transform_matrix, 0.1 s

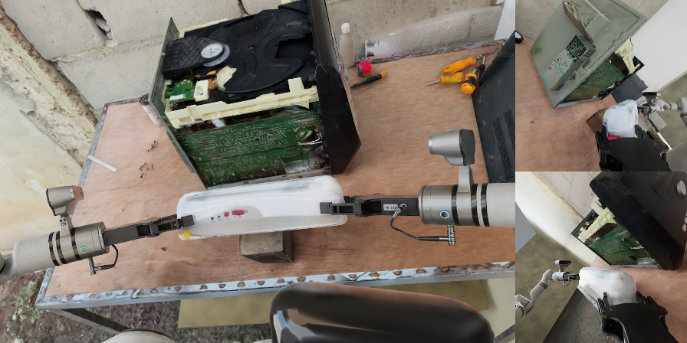R 308 51 133, 17 93 -34, 59 -37 -72, 63. L 267 328 137, 45 -83 -33, -45 -53 72, 63. Camera 1 4 689, 54 29 -79, 16 -96 -24
right matrix: 0.790 0.589 0.170 0.308 0.077 -0.370 0.926 0.051 0.609 -0.718 -0.338 0.133; gripper: 0.063
left matrix: 0.768 -0.452 0.453 0.267 0.178 -0.529 -0.830 0.328 0.615 0.719 -0.326 0.137; gripper: 0.063

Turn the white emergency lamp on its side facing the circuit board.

right matrix: 0.867 0.488 0.103 0.305 0.095 -0.365 0.926 0.057 0.489 -0.793 -0.362 0.145; gripper: 0.051
left matrix: 0.854 -0.356 0.380 0.265 0.177 -0.488 -0.854 0.321 0.490 0.797 -0.354 0.147; gripper: 0.051
